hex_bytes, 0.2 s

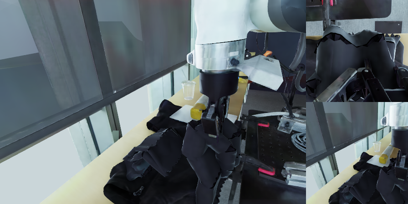R 135 239 299, 5 100 -3, -56 0 -83, 32. Camera 444, -4 41 91, 100 9 0

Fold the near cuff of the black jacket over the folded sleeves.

7857F27928028A9801FFE
